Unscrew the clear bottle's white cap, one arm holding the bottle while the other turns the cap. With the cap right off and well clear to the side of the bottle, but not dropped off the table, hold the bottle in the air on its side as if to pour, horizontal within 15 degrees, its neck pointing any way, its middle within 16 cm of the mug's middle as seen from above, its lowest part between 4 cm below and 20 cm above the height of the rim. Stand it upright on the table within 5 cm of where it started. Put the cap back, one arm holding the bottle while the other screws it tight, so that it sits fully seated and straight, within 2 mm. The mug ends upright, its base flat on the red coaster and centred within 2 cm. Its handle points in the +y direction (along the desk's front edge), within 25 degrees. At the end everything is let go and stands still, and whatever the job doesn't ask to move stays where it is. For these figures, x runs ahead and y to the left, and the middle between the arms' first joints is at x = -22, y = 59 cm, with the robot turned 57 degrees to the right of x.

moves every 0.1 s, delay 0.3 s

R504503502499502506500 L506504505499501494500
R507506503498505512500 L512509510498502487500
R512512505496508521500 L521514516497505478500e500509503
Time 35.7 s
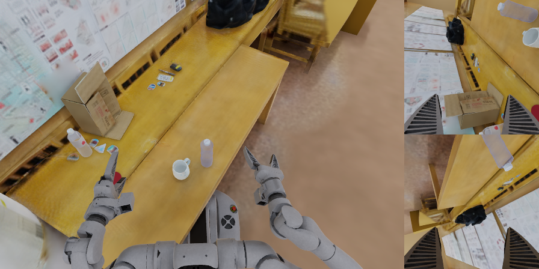C555 R555719382496535593406467508119e620736268 L418709362499536593504593464119e375730234

R515517506494510527500e493502472 L526516521497508471500e502519501
R515518507495510530500e490503466 L526516522498509469500
R515524507494509531500 L527512521499510470500
R513523507495508531500 L527512522500513470500
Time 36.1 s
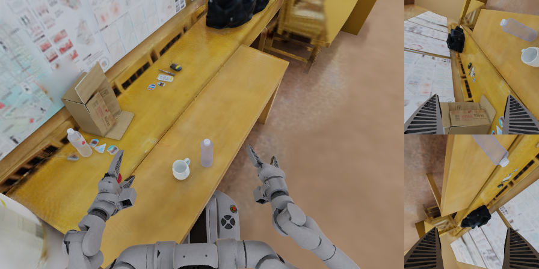C555 R558722384495538592416449516119e619738264 L424715367513538591522589460119e375732236

R512520508496508531500 L526512522500514470500
R510519509497506532500 L524511523500515472500
R508518509498505532500 L524513524499517474500
R506517511498504531500 L525514525499519476492
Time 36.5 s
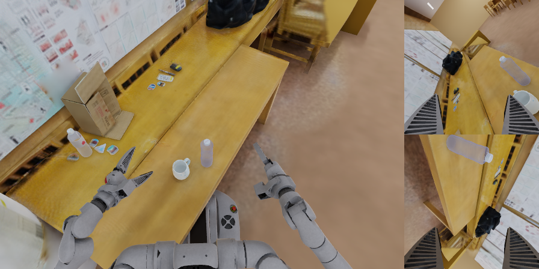C555 R562731387487543589446421530119e615743254 L437724377544529585550571450119e376743237

R503518512498503531500 L526515526498520477492
R499519514497502532500 L530517527497522480484
R497519515497500532500 L531517529497523483488
R493519517497498531500 L531514530496524488479
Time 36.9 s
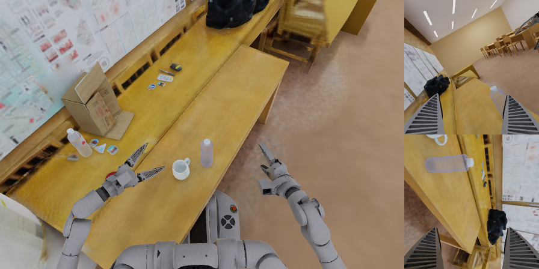C555 R562739390475540588481409537119e610750247 L447730385568511572558551437115e374751245

R496509511499499517500 L516503521498514495485
R493509512498498517500 L516501524499514497493
R482516516496494525500 L533516527492520498487
R479519521495493529500 L537517540490523501486e523508604
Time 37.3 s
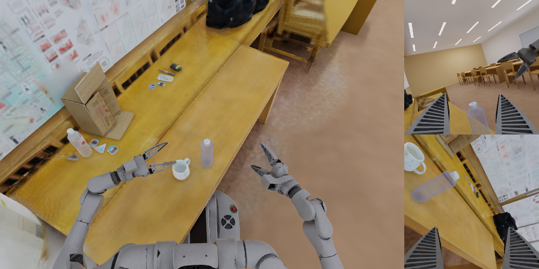C555 R560749396458531585524413543119e606758246 L461742397590495544543530415085e367751277

R475517523494491527500 L543514547488521508485e531503606
R471517524493489525500 L551519550485520514494e540493609
R468517524492487522500 L550515546486514517500e536479592
R466517524491487520500 L545508541488508518500e532470573
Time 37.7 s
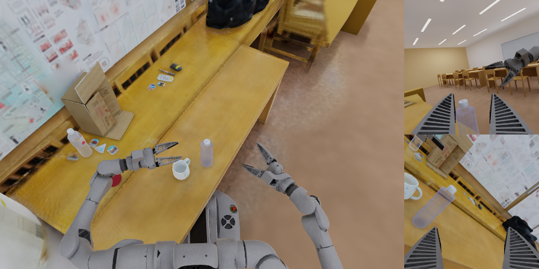C555 R553756401445522580546428551119e606761250 L469750403596496527527520406066e367751297

R463519524488486517500 L529497530494502514500e520472544
R462520523487485514500 L517496519497499510500
R464522522485485508500 L507500511499498505500
R468522523484486503500 L502500505
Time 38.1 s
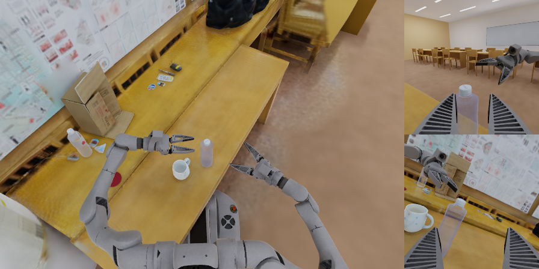C555 R537769409424511564556460573119e610764269 L487762419598520508508502400060e379746330

R479517522486490499500e491515553 L500501501
R485514521487492498500e484522544 Le498491502
R490512516490496498500 Le498489502
R495507513493498497500 L499496502
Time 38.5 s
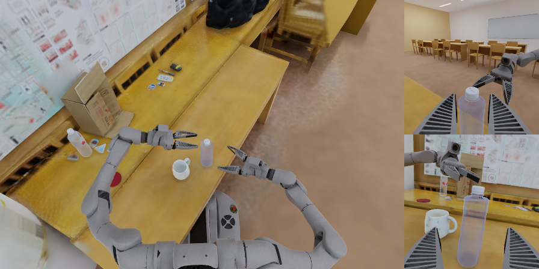C555 R522785413412517544542488590119e613763291 L490761423596526509509500400060e381742334

R499504506496499498500
R501499504
R501499502
hold
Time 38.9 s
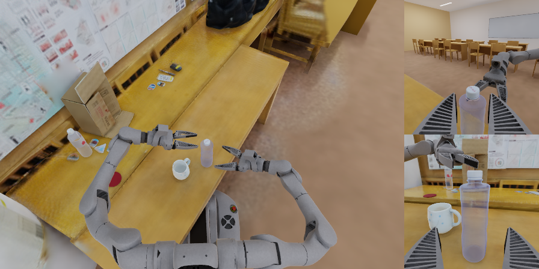C555 R517791417410525535536500593119e609767302 L490761423596526509509500400060e380740334

hold
hold
hold
hold
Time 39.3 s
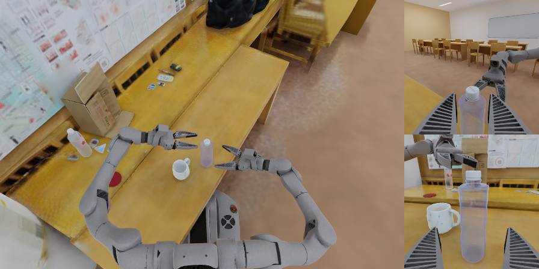C555 R517791418410526535536500593119e608767303 L490761423596526509509500400060e380740335

hold
R496502503 L504502501500501500500
R491504506500499500500 L508503502
R483504510501497500500 L516505502500503501500
R477503513501497500500 L520507503500504501500
R474501515501497501500 L523505502500503500500
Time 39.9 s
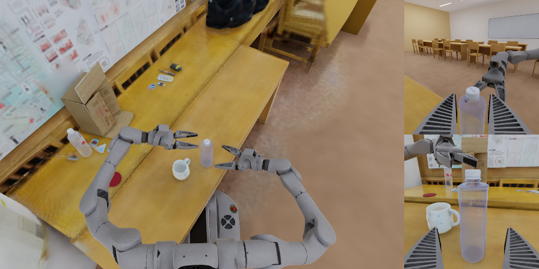C555 R517792418410526535536500593119e607768305 L491761423596526508509500400060e381740336

R474501514 L523505501500503500500
R477500512501498501500 L520507501e511495511
R480501509 L517505500501502501500e509494509
R486500507 L511499502
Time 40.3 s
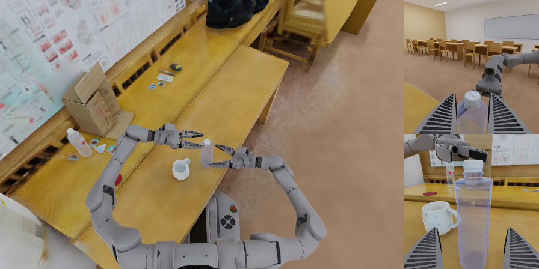C555 R509795421409527531532500595119e602773311 L497763424597526505505500400060e385741340

R489500505500499500500e489507507 L509501502
R495500503500499500460e492505505 L505503501
R497499501500500501460 L501503501
R500499501500500500460 L500503501
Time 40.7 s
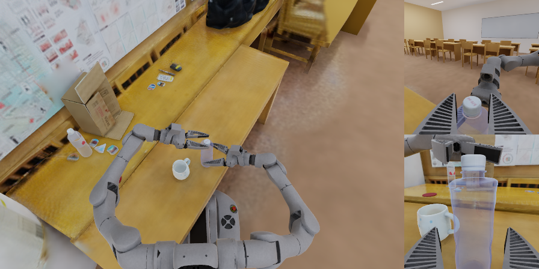C555 R501796425408526529530500595119e597776316 L505765424597526502502500400060e388740344

R500499500501500500472 L500503501
R500499500501500500476 L500503501
R500500500500500500476 L499503501
R500500500500500500476
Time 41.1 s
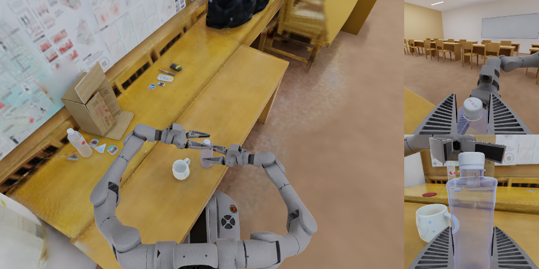C555 R500796425408526529530500595072e595777317 L506765424597526502502500400060e389740344

L500501500500500500460
L500501500500501500460
L500500500500501500473
L500500500500500500482
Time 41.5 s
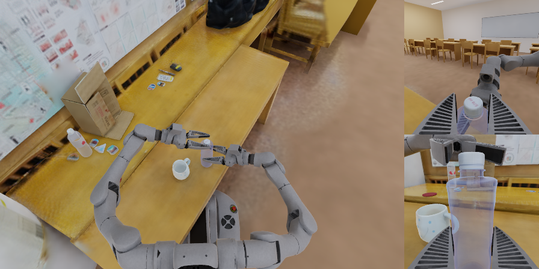C555 R500796425408526529530500595072e595777317 L505765424596526502502500400050e389740344

L499500500500500500482
L500500500500500500482
hold
hold
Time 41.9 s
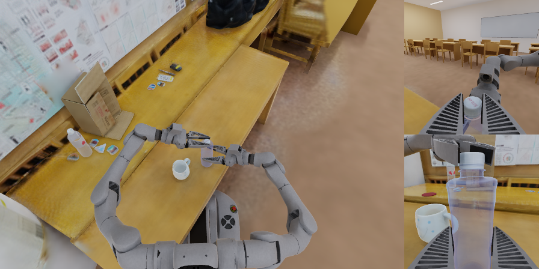C555 R500796425408526529530500595072e595777317 L506765424596526502501500400033e389740344

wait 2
R500499500500501500490 L500500500500496500490
R500499500500503500490 L500500501500492500490
R499500499500505500490 L499501501499487500490
R499502498499507500490 L498503500499483500490
R499504497499509500490 L498505499499479500490
R499506496499511500490 L498507498498477500490
R498507494498513500490 L498509497498477501490
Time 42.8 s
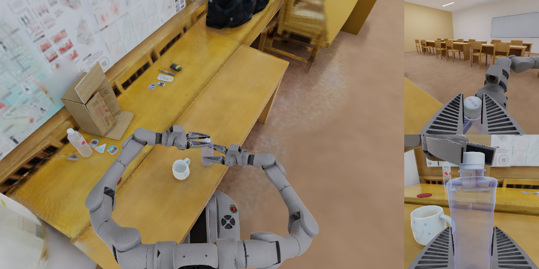C555 R500795427410526535536499593072e597777314 L506764426595526515515501401033e384742338

R498508494498515500490 L498509496498477501490
R499508494498516500490 L498508496499479501490e496521480
R499508494498517500490 L499508495499480500490e503527487
R500508495498518500490e491514473 L502507495498481500490
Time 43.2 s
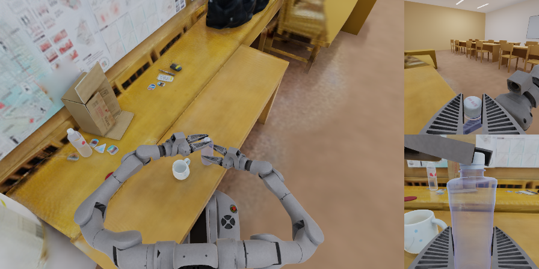C555 R500794428417525550551498586072e600778305 L505763427586525545547501412033e376746325

R499506496498518501490e485518476 L502504495498483500490
R500504497499518501490 L502500495499485500490
R501503499499518500490 L503499496499487500490
R502503500499518500490 L503499496499489500490
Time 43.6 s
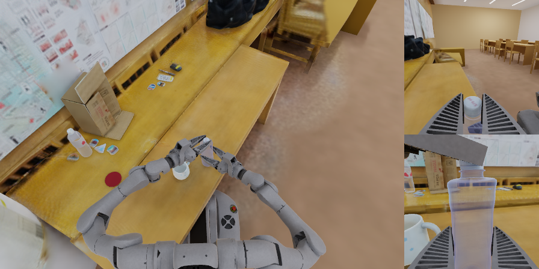C555 R500795427432525569571499571072e599781294 L504764428568525568571501429033e377754321

R502500501500516500490 L503498496499491500490
R502500501500513500490 L504498496500494500490
R503500501500510499490 L504497496500496500490e515515504
R502500501500505499490 L504496496e511511502
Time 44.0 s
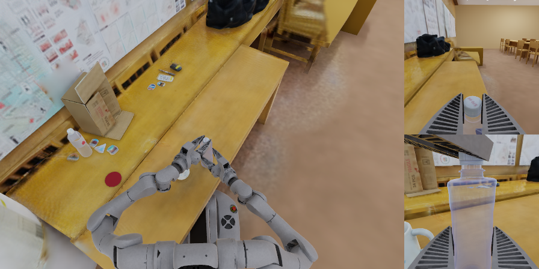C555 R500796427450526583586500552072e592788289 L503764428554526580583500444033e383762324

R502500501 L504495496
R502501501 L504492496
R502501501 L504490496
R502501501 L504490496
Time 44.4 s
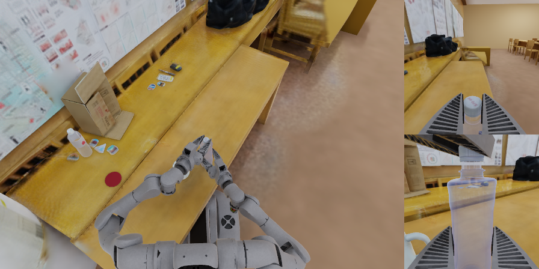C555 R501796427459526588591500542072e586792287 L503763428548526583586501450033e388766327

R502501501 L502491498
L502494498e504504500
L502497498e504505499
L503501497
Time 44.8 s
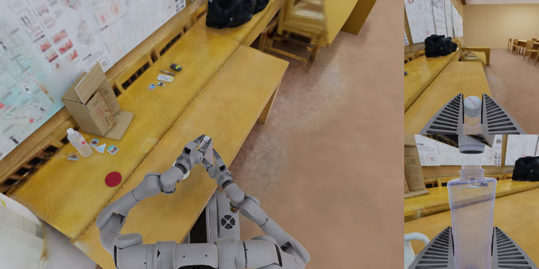C555 R501796427459526588591500542072e586792287 L503760428549526583586500449033e388765328

L501501498
hold
hold
L497497510
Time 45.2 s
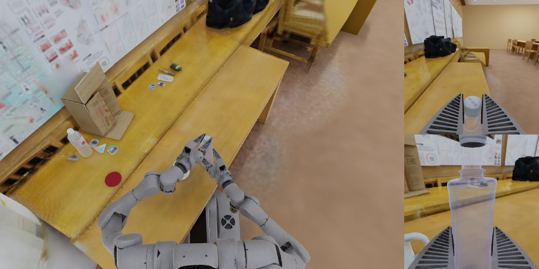C555 R501796427459526588591500542072e586792287 L504758427549526583586500449033e389766329

L493492522
L487488542
L483486555
R499491500500499499490 L478486563e503483516
R499481500501497499490 L478487564e505484516
R497473500506495490490 L481491562
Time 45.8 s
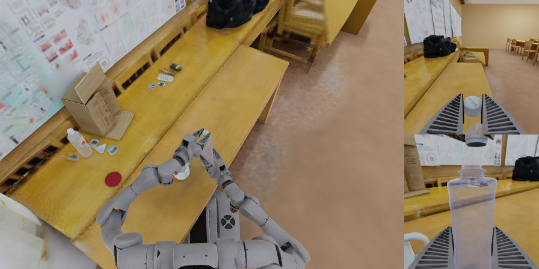C555 R501796427459526588591500542072e586792288 L501756438550527582585500448033e389762332

R495473499511493480490 L481491562
R494474500514494476490 L484490551
R494476501515494476490 L488490540
R494478501515495476490 L495493521
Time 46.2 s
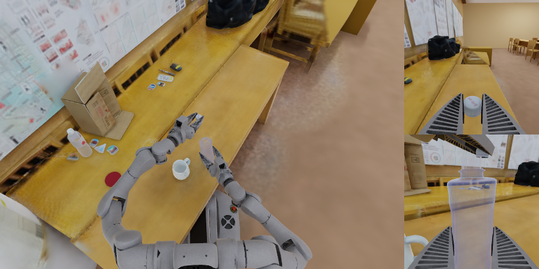C555 R501792427458526587589493545072e588790290 L493754459550527582585500448033e390756337

R494480501516495476490 L498494508
R493481502516495477490 L501496502
R493483502516495477490e509487517 L501497501
R492484502516496477490e506489517 L501498501
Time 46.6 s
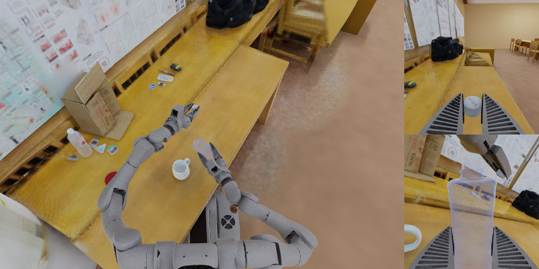C555 R499784427460522589575451545072e596783300 L488752474549527583586500449033e392749342

R491487501515496477490
R491485502516496477490
R491485503516496477490
R491488504516496477490
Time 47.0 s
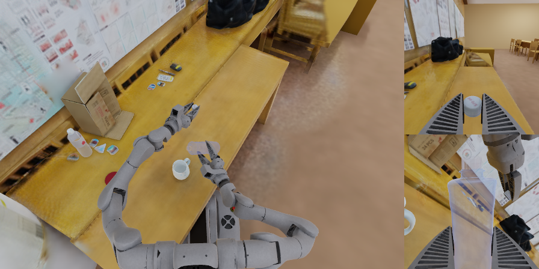C555 R496781426460515591551421535072e599778306 L488751474549527583586500449033e392749343

R492489505517497477490
R493491505515497481490e499496509
R492492505513498484490e498500505
R490502500508497488490
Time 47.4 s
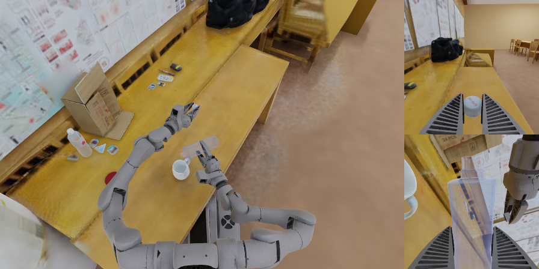C555 R492779426459508591524405520072e601774312 L488751474549526583586500449033e392749343

R493501501506498492490
R496498501504499496490
R496501499
R496500499
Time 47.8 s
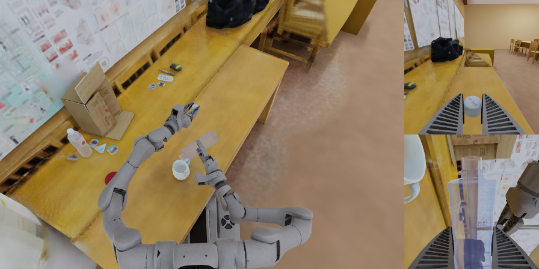C555 R490777427457501590501400501072e600772315 L488751474549526583586500449033e392749343

R498500499
R498500499
R498500499
hold
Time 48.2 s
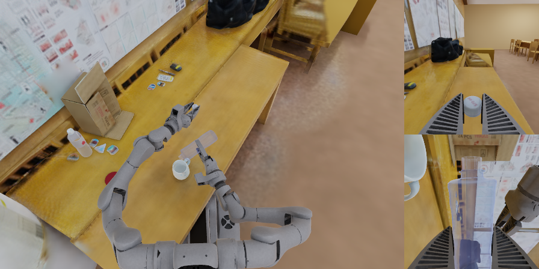C555 R489777427457499590497400498072e600772316 L488751474549526583586500449033e392749343

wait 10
R502500500496500505490
R505500500492501510490
R509503499487503517490
R511506497484503522490
R511508495483503524490
R510513494482503524490e494517476
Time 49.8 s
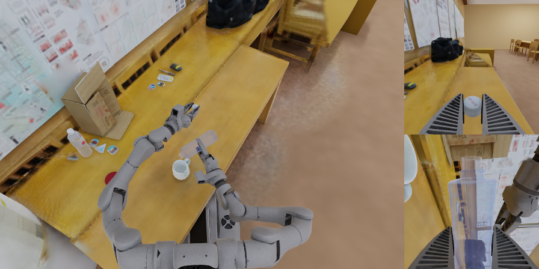C555 R490775428458501591507400505072e600773315 L488751474549526583586500449033e392749343

R509516494482503524490e490521474
R506521492481503525490
R506521493482503525490
R505519494483503526490
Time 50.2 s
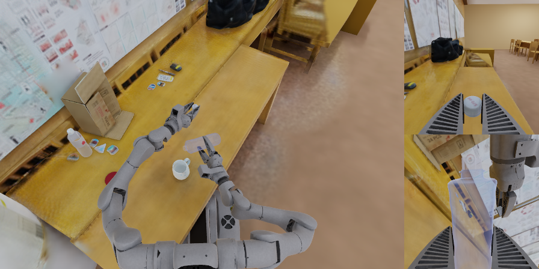C555 R495774429460508591539412525071e599777309 L488751474549526583586500449033e392749343

R506522495483504526490 L503501489
R506524496483504526490 L506501478
R505525496484504527490e470524468 L512505460
R505526497484504527490e467523467 L515509449
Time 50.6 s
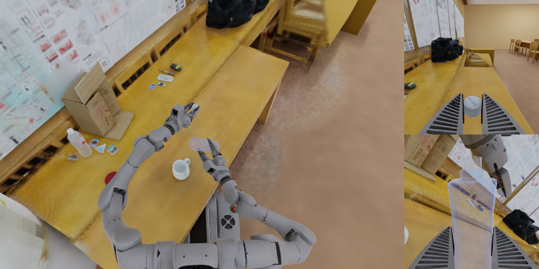C555 R498778428460516590567439541071e594785300 L488751474549526583586501449033e392750342

R503529496485504525490 L518512442
R502526497488504522490 L518513442e503532481
R502525497491504517490 L518514442e506533481
R502525498493504512490 L520516441
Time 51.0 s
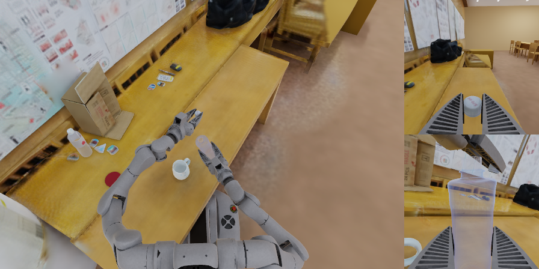C555 R500784428458520588585475546071e584793289 L493750459549525584586501449033e391756338

R502523498496503506490 L517515449
R502520499498503502490 L514514457
R502514499 L510513468
R502508499 L509512475
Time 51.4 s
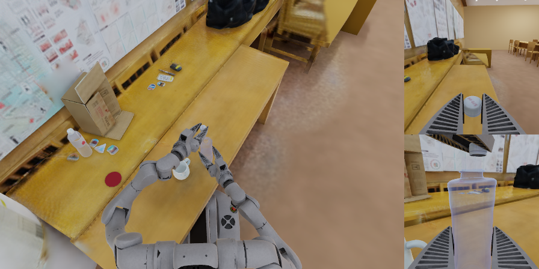C555 R500792427458521588590498544071e577796282 L500754439549525583586501449033e392766331

R502505499 L505508486e504510492
R502505499 L503505493e503507495
R502505499 L500502498
R501503500
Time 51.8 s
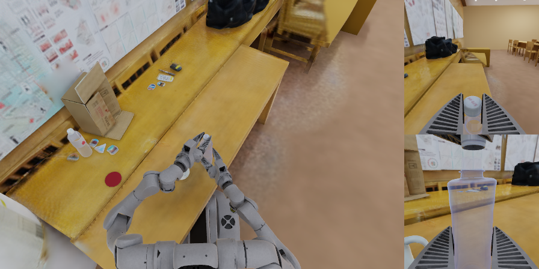C555 R500795427459521589591499542071e575797280 L503758428549526583586500449033e394771328

hold
hold
hold
hold
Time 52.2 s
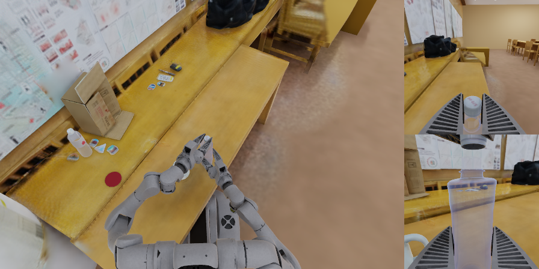C555 R501796427459522589591499542071e575797280 L504758427549526583586500449033e394773327

hold
R500500500499500501490 L500504500
L500509502
L500513502
L500515501
L500514500
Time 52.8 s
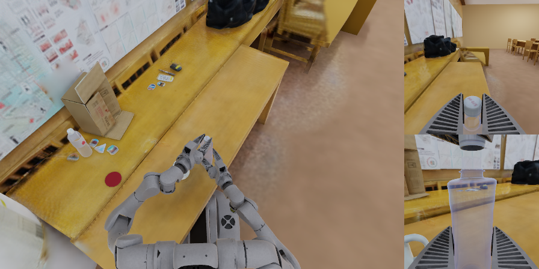C555 R501796427459522589591500542071e575797280 L504759427549526583586501449033e394773326

L500513499e500507491
R500500500500497500490 L501509499499502499490e498504492
R499500500500495500490 L501507499499503499490
R499500500500491500490 L501507499499506500490
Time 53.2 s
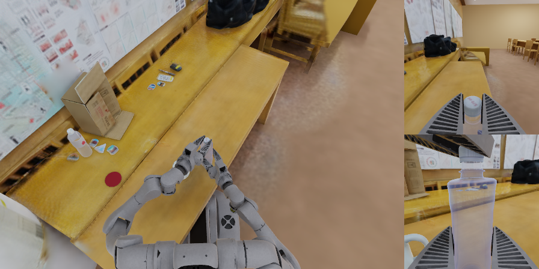C555 R501796427459522589591500542071e575797280 L504764428549526583586501449033e393774324

R499500500500488500490 L501507499499508500490
R499500499500484500490 L501508499499510501490
R498500499500482500490 L500507499499512501490
R498500499500481500490 L500506499499516501490
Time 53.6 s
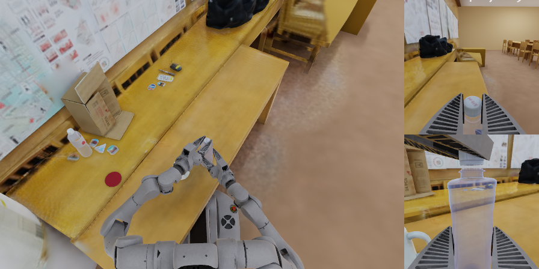C555 R501796427453523586588501548071e578796281 L504764428553525581584500445033e391774321

R499499500500480499490 L500505499499518501490
R499499500501480499490 L500503499499520500490
R499499500501481500490 L500501499499521500490
R499499500500482500490 L499501499499521500490
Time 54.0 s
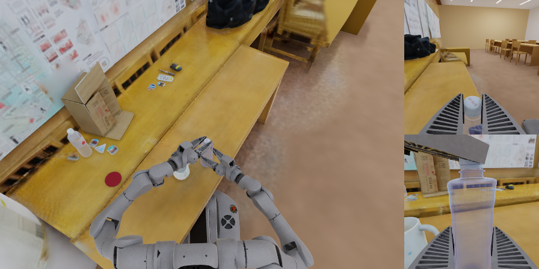C555 R500796426435522572574501567071e588791287 L505765427566525570573501431033e383766319

R499499500500483499490 L499500500500522500490
R500498501501486499490 L499499500500522500490
R501498502501488499490 L499499500500521501490
R501499502501490499490 L500499501500518501490e520490530
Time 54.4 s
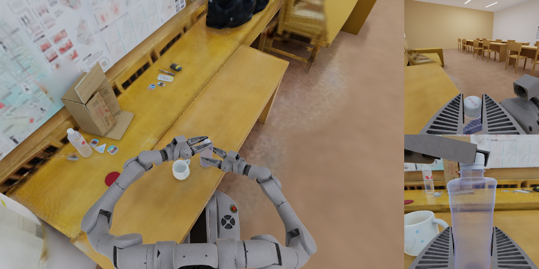C555 R500796426416522550551502586071e592786301 L505766426586526544546500411033e379755323

R501499503501492500490 L500499502500517500490e522491530
R501499504501494500490 L501500502500515500490
R501499504501495499490 L500499502500513500490
R501500503501496499490 L500500502500510500490
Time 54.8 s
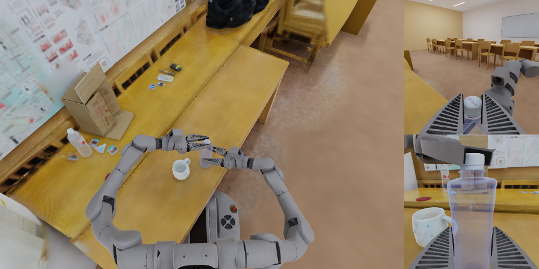C555 R499796425409522535536502593071e591783311 L505766425595526518518500402033e383749334

R501500503501497499490 L500500502501507501490
R501500503501497499490 L500500501501505501490
R501500502501497500490 L500500501501504500490e506484510
R500500500500500500490 L500500500500500500490
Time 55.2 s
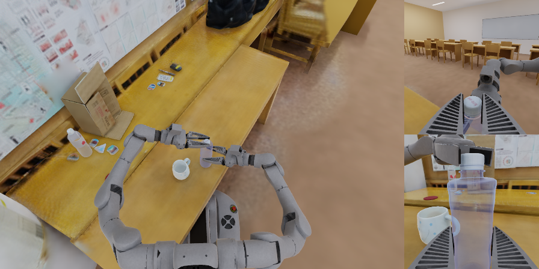C555 R499796425407522528529502596071e590782316 L505765424597525502502499400033e391745343

R500500500500500500490 L500500500500500500490
L501502498
L501501499
hold
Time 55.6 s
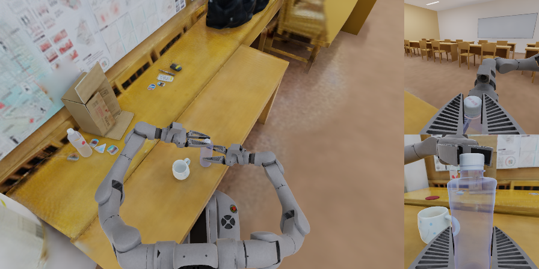C555 R500796425406522526527502596071e589782318 L505765425597526499498500400033e392741346

Le502505500
R500501500500500500540 L500501500500500500522
R500501500500500500540 L500502500499500500522e500498501
R500500500500500500532 L500501500500500500518e499496501
